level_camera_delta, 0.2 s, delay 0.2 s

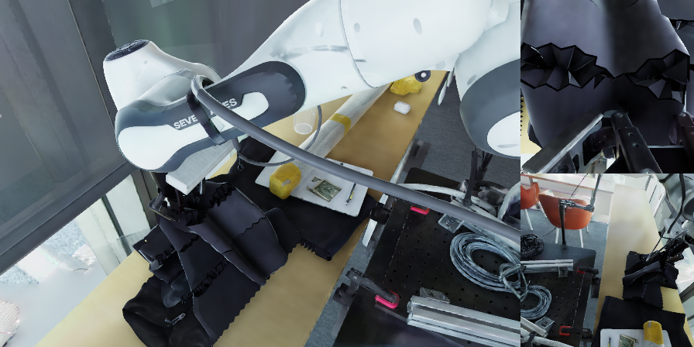R -144 563 462, 13 99 -7, -51 0 -86, 32. Camera 747, 0 69 72, 100 0 0

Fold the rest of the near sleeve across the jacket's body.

R492517503500501500474
